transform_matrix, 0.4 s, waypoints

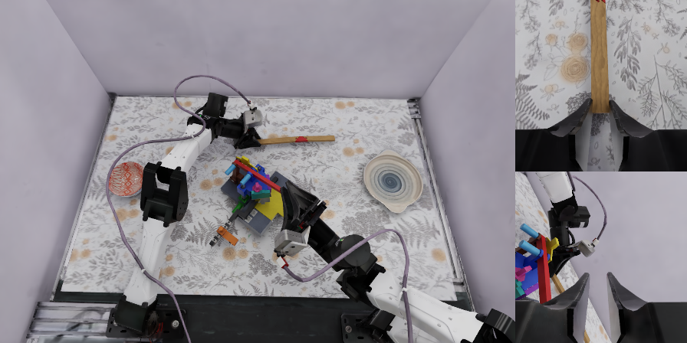R 276 -45 274, 66 73 19, 27 -46 84, 18. L 553 25 45, 10 -89 -44, -99 -10 -3, 17. Camera -5 10 909, 46 2 -89, 2 -100 0
right matrix: -0.698 0.271 0.663 0.276 0.508 -0.465 0.725 -0.045 0.505 0.843 0.187 0.274; gripper: 0.018
left matrix: 0.021 -0.995 0.101 0.553 -0.443 -0.100 -0.891 0.025 0.896 -0.026 -0.443 0.045; gripper: 0.017

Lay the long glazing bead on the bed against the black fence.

right matrix: -0.696 0.274 0.664 0.276 0.508 -0.466 0.725 -0.045 0.508 0.841 0.185 0.274
left matrix: 0.013 -0.995 0.098 0.554 -0.443 -0.094 -0.892 0.031 0.896 -0.031 -0.442 0.047; gripper: 0.005
